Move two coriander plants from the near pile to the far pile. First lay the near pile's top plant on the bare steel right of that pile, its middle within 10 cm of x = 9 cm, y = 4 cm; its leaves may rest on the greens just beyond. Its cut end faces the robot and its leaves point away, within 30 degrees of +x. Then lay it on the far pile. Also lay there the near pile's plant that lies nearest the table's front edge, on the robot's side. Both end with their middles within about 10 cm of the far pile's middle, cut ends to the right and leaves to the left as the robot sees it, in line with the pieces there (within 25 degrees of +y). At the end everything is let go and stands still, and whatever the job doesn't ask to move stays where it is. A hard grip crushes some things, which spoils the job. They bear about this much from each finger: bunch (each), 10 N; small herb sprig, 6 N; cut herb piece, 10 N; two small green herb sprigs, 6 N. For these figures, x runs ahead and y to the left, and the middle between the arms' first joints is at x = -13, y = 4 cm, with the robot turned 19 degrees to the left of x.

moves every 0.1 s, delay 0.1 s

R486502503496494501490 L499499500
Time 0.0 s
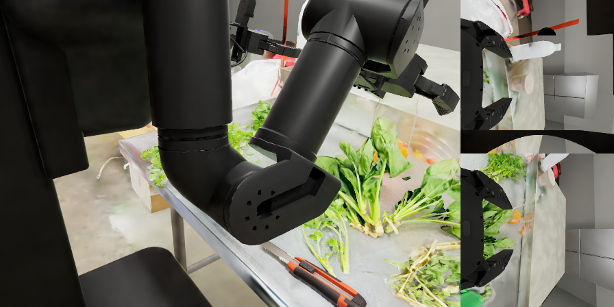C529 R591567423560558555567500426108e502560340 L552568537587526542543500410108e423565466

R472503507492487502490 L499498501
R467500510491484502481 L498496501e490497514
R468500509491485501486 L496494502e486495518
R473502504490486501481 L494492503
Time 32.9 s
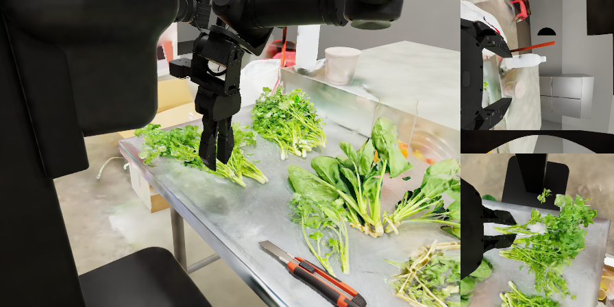C529 R493606434494600505570501572026e552510391 L540549542587526542543500410108e413560479

R503491502
hold
hold
hold
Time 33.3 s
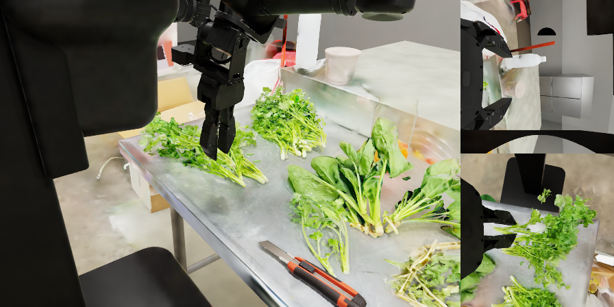C529 R494602435492599507570500572026e555507389 L540549542587526542543500410108e413560479

R513496509501505501500
R524492518502509501500
R532490524503510501500
R520493516502506501500
R521493516502507500500
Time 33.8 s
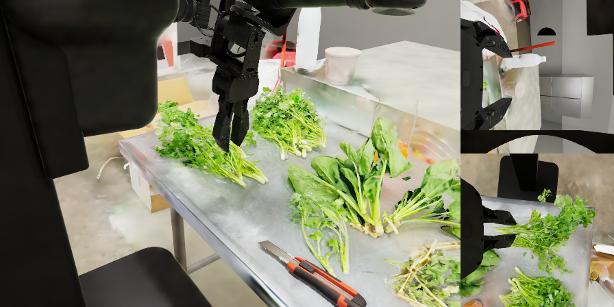C529 R502599441491599510576500565026e557505385 L540549542587526542543500410108e413560479

R524492519502509501500e505487495
R531490523502510501500e506485493
R523494514501506501500
R522495515502507501500
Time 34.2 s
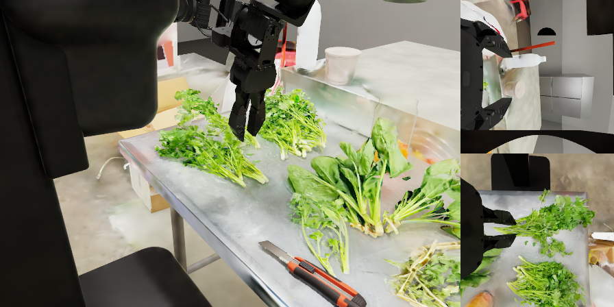C529 R511596448491599513583500556026e559501383 L540549542587526542543500410108e413560479

R525495519502509501500
R531494523502510501500
R521495515501506501500
R522497515501506500500
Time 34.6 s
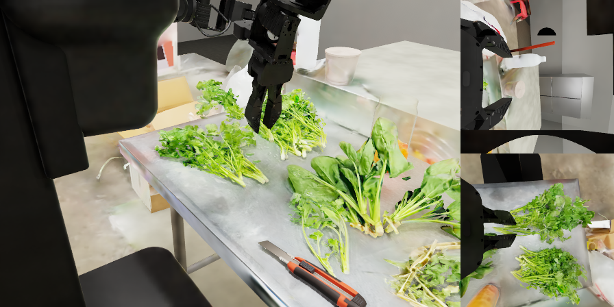C529 R520595455491598517589500546026e559499382 L540549542587526542543500410108e413560479

R526498520501507500500
R531497524501509499500
R519497516501506500500
R519499516501505500500
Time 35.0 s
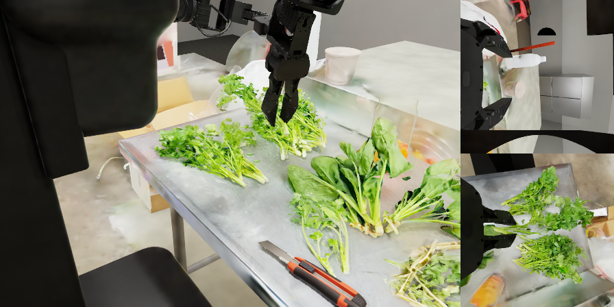C529 R530594462493598518593500537026e559498384 L540549542587526542543500410108e413560479

R525500520501507500500
R530500523501509500500
R519500515501505500500
R520499516501505500500
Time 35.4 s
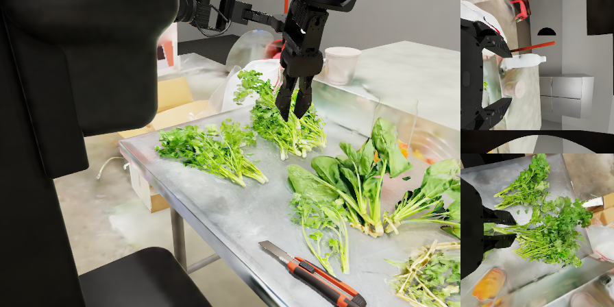C529 R539594469494598520596500528026e558498387 L540549542587526542543500410108e413560479

R525500519500507500500
R531500523501509500500
R519500515501505500500e494506509
R520504514500506500500e493509510
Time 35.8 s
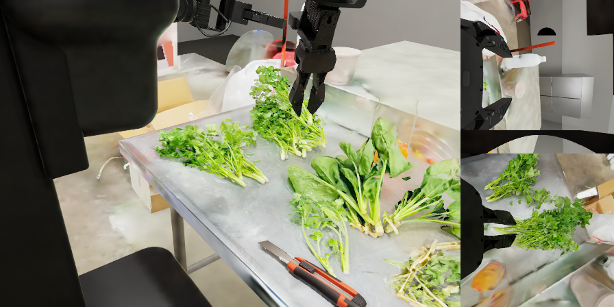C529 R549594476496598522598500519026e555498391 L540549542587526542543500410108e413560479

R519510518500508501500
R521510518501507500500
R512515510500503500500
R506519503
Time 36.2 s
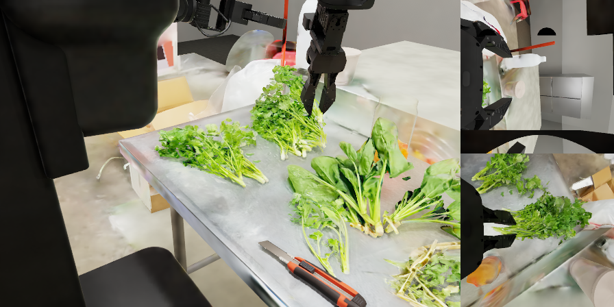C529 R557597483498597523599499511026e552500396 L540549542587526542543500410108e413560479

R501519501
R501511500
R500509499
R500510500
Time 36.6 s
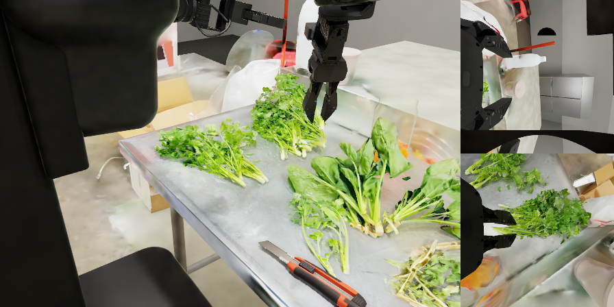C529 R559602484498597522599499510026e550503398 L540549542587526542543500410108e413560479

R498511499
R498509499e498510499
R499509499e498510499
R497509500
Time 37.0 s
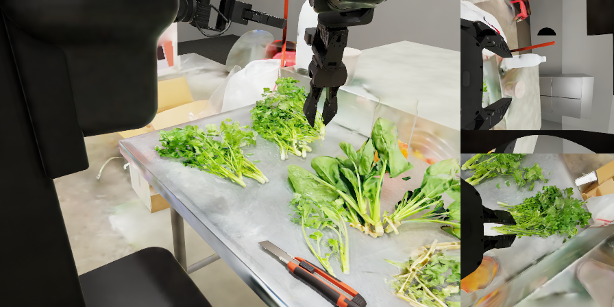C529 R559605484499597522599499511026e549505399 L540549542587526542543500410108e413560479

R498509500
R498505500
R498503499
R499502499
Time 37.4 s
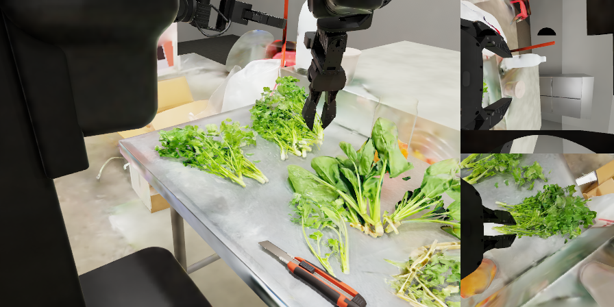C529 R559607484498597522599499510026e548507399 L540549542587526542543500410108e413560479

R499502499
hold
hold
hold
R500500500500500500517
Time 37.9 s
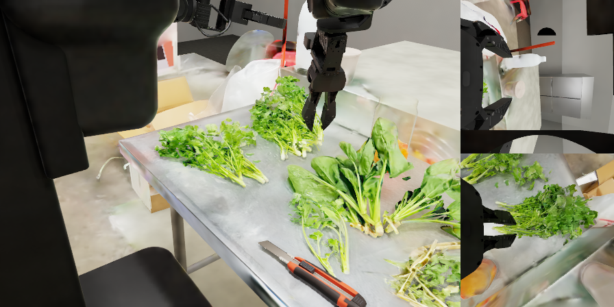C529 R559608484498597522599500510026e548507399 L540549542587526542543500410108e413560479

R500500500500500500517
R500492498500500500513
R501484496500500500505
R501475491502501500500
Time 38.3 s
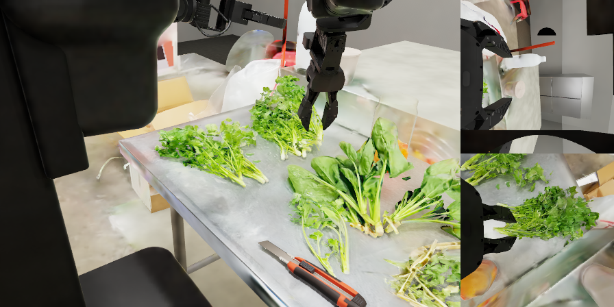C529 R558607483498598522599500511041e549506398 L540549542587526542543500410108e413560479

R500472487
R495469479503500501500
R491465474505500501500
R491464470505500500500e520500455
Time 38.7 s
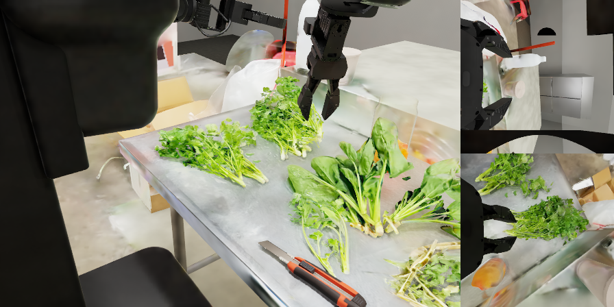C529 R555596476497597525599500510041e556504388 L540549542587526542543500410108e413560479

R489466471505500500500
R492480484503500501500
R500493494
hold
